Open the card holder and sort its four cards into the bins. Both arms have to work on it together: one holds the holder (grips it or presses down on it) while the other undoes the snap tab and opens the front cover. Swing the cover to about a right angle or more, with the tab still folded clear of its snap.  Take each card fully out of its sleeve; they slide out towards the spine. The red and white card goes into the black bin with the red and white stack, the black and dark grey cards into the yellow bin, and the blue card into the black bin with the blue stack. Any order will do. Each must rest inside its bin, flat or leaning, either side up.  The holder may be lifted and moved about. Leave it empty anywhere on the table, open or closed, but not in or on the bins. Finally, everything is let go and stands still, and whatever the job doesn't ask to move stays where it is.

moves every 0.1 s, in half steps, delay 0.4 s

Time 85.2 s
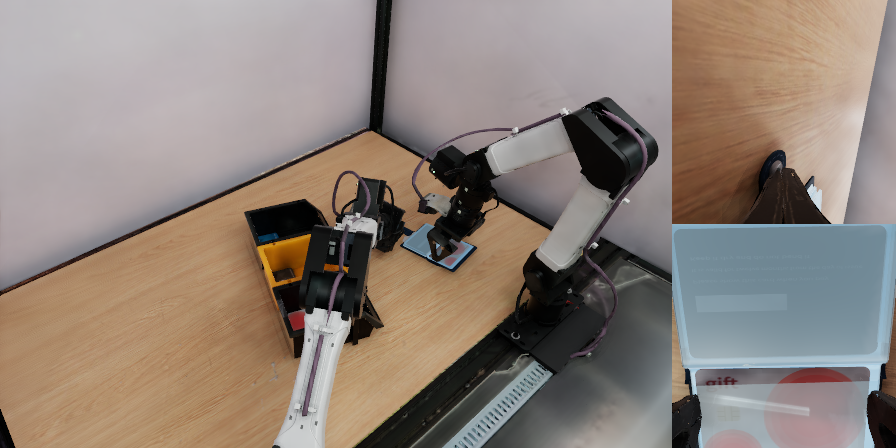C540 R557699463486598512566500575084 L534700484550556565537417543000

R472484526 L495572472479500506500
R475484523 L495570472479500506500
R478484520506500505500 L496572473479500506500
R479484519498500496500 L495572472479500506500
R483484517489500485500 L495570472480502504500
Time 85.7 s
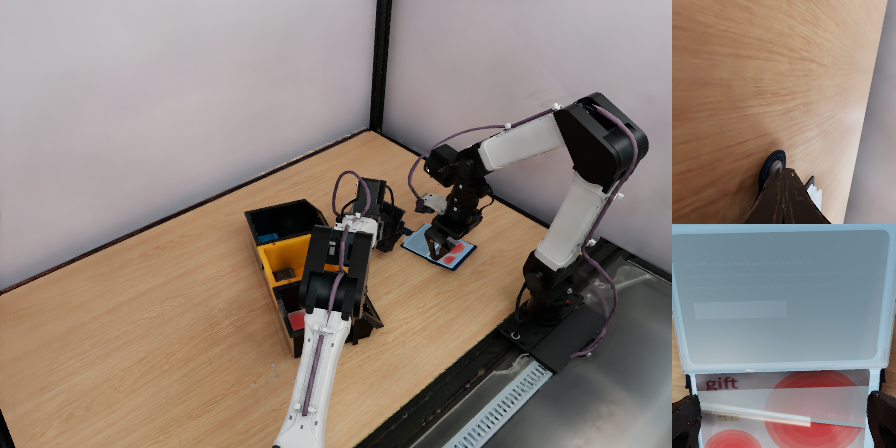C540 R556699463490599508566500575084 L534700484550556565537417543000

R487482512479500475500 L496570473480502504500
R492482509475500471500 L496570473479500506500
R498480506481502476500 L495572472479500506500
R502478501486502483500 L495572472479500506500
R503480500493502489500 L495572472479500506500
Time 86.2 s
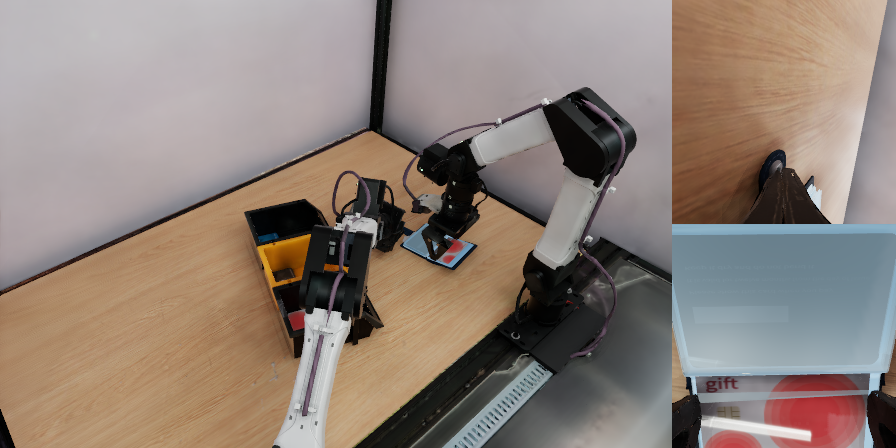C540 R556698463501600499565501576084 L534700484550556565537417543000

R505478497497502495500 L495572472479500506500
R510476495 L495572472479500506500
R511476493 L498572472480502504500
R511476493 L498572472480502504500
R511476493 L496570473480500504500
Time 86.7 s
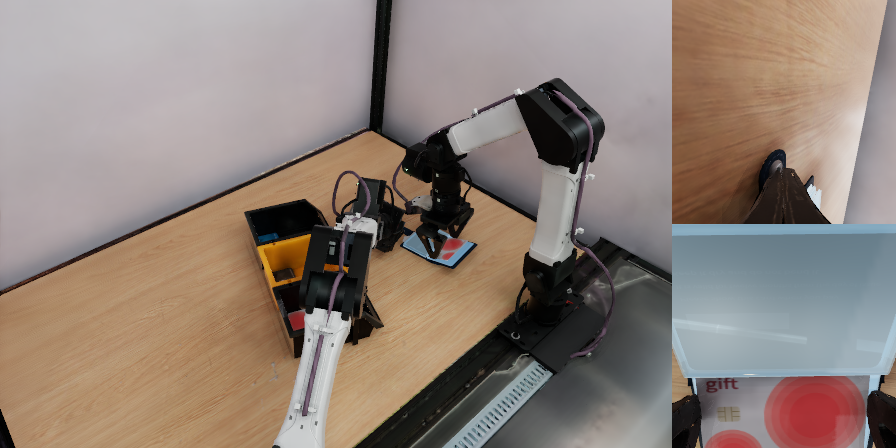C540 R556698463509599491566501575084 L534700484550556565537417543000

R511476493 L495572472479500506500
R511476493 L495572472479500506500
R511478493 L495572472479500506500
R507484498 L495572472479500506500
R502492504 L496572473479500506500
R498496509 L496570473480500504500
R494498510 L495570472480502504500
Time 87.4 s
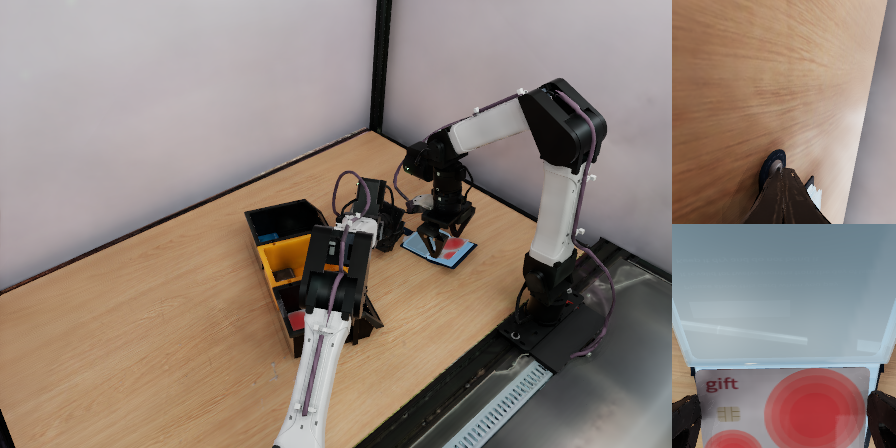C540 R557696462510599490566501575084 L534700484550556565537417543000

R494500508 L496570473480502504500
R495500506 L495570472479500506500
R496502505 L495572472479500506500
R497502503 L495570472479500506500
R497502503 L495572472479500506500
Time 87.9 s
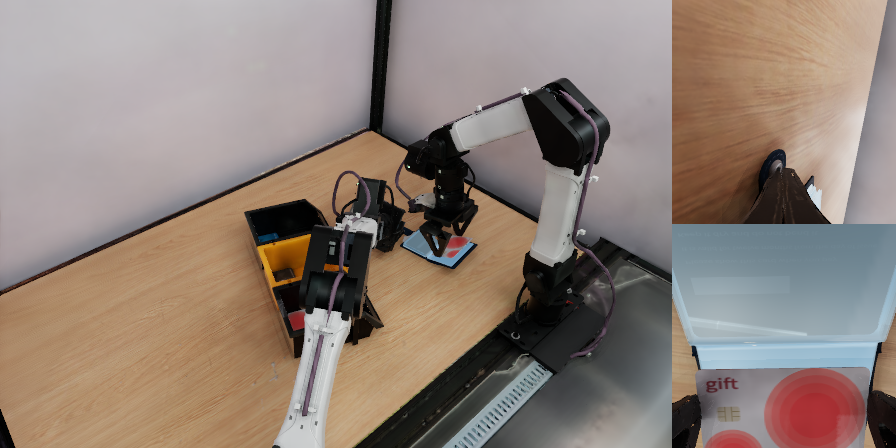C540 R558695462511599490566501575084 L534700484550556565537417543000

R497502503 L495570472479500506500
R497502503 L495572472479500506500
L496570473480502504500
L496572473480502504500
L495572472479500506500
L495572472479500506500
L495572472479500506500
L495570472479500506500
L495546472480500504500
